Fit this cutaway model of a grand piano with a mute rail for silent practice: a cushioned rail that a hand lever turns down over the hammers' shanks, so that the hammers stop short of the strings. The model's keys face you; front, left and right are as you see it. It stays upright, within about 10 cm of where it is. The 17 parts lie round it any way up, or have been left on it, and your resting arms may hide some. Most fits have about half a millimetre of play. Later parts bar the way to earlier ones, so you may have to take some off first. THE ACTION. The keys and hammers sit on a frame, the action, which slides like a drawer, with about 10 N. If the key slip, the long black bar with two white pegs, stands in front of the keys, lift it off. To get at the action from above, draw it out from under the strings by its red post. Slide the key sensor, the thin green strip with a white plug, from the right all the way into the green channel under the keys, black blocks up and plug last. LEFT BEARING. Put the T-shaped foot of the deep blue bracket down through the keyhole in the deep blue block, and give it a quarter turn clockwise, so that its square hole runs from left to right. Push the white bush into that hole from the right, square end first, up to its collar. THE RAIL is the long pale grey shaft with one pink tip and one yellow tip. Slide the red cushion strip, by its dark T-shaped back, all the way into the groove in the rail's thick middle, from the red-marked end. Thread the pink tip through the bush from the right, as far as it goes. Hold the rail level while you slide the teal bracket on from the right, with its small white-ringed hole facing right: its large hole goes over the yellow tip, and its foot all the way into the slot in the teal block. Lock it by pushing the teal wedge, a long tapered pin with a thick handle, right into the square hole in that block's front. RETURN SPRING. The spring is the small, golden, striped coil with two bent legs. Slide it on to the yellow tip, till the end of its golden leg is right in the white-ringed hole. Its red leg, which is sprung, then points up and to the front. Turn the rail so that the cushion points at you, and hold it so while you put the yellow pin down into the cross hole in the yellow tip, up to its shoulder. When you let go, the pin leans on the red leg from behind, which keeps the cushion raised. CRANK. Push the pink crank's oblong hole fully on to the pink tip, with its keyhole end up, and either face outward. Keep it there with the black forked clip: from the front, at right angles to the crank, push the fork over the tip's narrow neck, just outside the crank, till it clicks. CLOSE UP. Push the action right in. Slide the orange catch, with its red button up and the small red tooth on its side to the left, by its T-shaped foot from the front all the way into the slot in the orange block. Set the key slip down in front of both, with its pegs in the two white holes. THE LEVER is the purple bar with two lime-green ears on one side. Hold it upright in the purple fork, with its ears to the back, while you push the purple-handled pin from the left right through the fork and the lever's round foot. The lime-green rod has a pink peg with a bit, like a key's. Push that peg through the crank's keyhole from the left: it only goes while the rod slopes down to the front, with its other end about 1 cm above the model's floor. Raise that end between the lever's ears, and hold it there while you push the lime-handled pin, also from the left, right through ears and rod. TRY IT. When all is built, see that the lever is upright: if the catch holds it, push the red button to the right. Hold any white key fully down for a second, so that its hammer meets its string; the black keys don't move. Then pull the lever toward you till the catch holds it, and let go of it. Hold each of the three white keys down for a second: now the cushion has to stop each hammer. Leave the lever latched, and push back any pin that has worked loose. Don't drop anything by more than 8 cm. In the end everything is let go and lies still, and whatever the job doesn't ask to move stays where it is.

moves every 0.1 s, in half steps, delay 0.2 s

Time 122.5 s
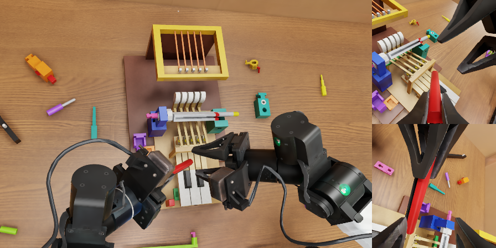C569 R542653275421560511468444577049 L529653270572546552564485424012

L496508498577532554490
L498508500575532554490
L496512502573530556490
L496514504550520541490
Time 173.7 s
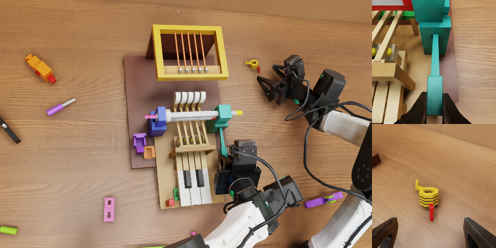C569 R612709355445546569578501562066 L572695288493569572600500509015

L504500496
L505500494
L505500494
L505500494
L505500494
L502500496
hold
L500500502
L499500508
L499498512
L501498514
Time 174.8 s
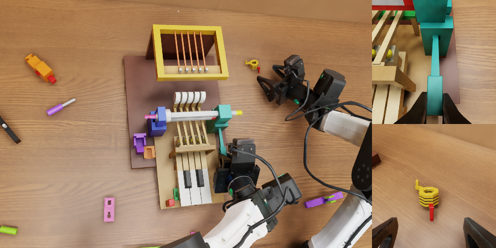C569 R612709355445546569578501562067 L571696288493570571600500510015

L500498518
L500496522
L500496518
L503496514
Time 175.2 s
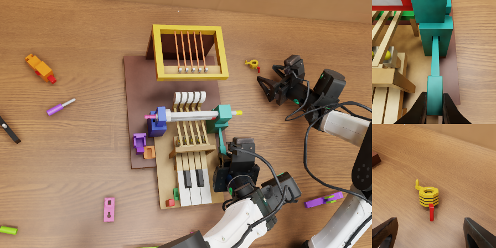C569 R612709355444546569578501562067 L571696289493570571600500509015

L503496510
L503496510
L503496510
L503496510
L503496510
L503496506
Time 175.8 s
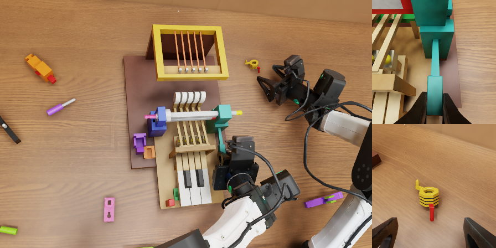C569 R612709355444546569578501562067 L571696290493570571600500509015

L504496504
L504496502
L504496500
L502496500
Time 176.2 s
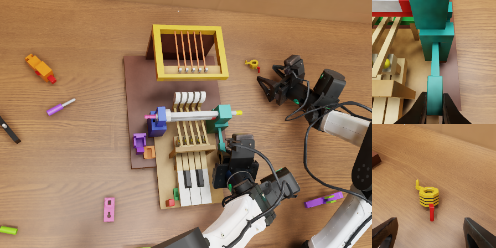C569 R612709355444546569578501562067 L571696291493570571600500509015

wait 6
L499498514
L497498526
L494498538
L494502540
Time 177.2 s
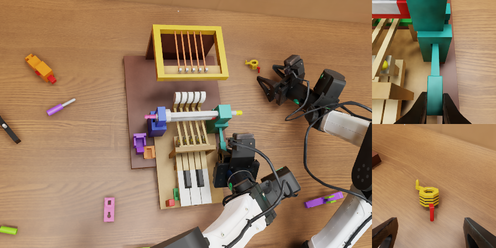C569 R612709355444546569578501562067 L571696293494570571600499509015

L494502540
L496500540
L492498539502500502490
L490494535504498502490
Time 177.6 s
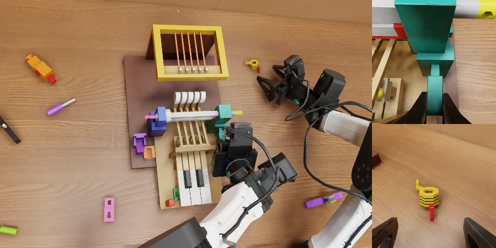C569 R612709355444546569578501562067 L571696298494570571600499510015

L491492527
L491492525504496500490
L491492527504494500490
L491492527506494501490
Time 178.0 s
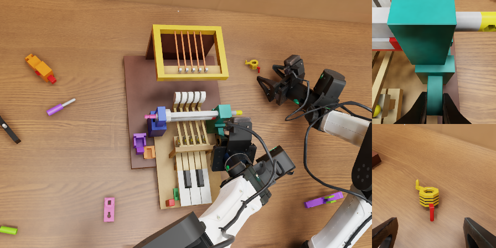C569 R612709355444546569578501562067 L570696301494571571600500509015

L491492527506494499490
L494494521506496499490
L496494516
L499496510504498500490
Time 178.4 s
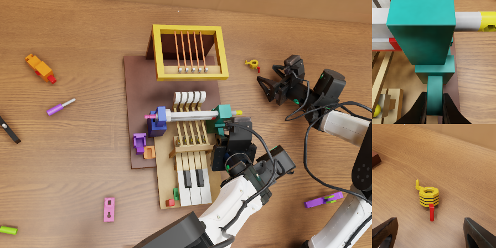C569 R612709355444546569578501562067 L570696301494571570600500509015

L501498506
L502500500502500500490
L504500498
L504500498
L504500498
L504500498
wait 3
R493504507498500500491
R486508517500500500491
R481512524500500498495
R477508532
R478502536
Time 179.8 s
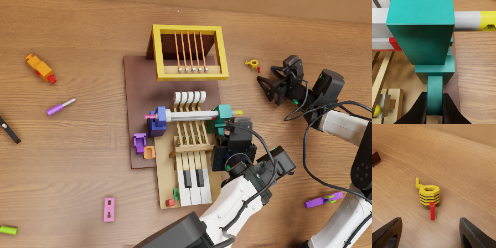C569 R611712355444547568578502563058 L570696301493570571600501509015

R482502538502504496500
R482504536502506496500
R482506536502506496500
R489502529502506496500
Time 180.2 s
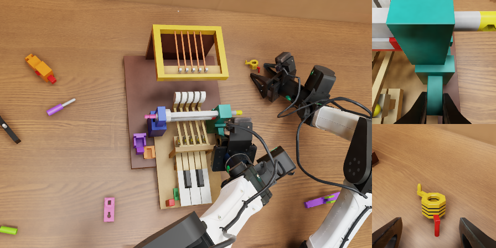C569 R607714359443547567577501564058 L570696301493570571600501509015

R496496522
R502492516
R502492516
R502492516
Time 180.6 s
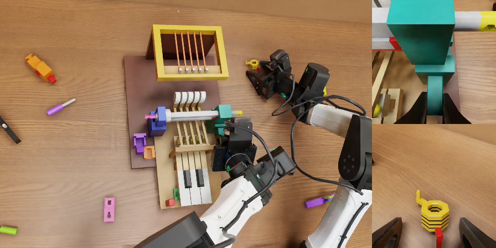C569 R605715361444547568577500564058 L570696301493570571600500509015

R502492516
R499494510
R497498506
hold
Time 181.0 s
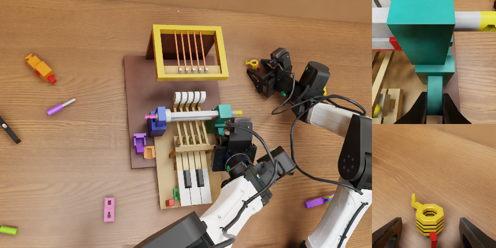C569 R606714362445547569578499562058 L570696301493570571600500509015

hold
hold
R500500500500498500460
R500500500500498500460
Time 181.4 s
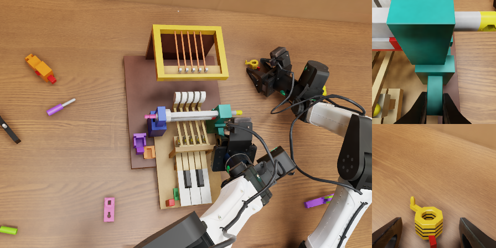C569 R605714363446548569579499562058 L570696301493570571600500509015

R500500498500498500463
R500500498498498500475
R500502498498498500476
R500500498500498500476
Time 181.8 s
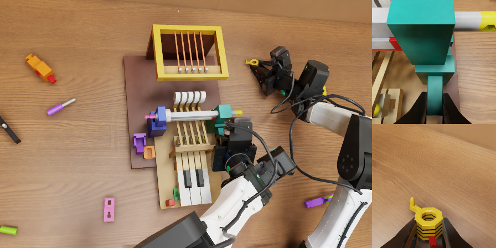C569 R605714363446547570579499562025 L570696301493570571600500509015

hold
hold
hold
hold
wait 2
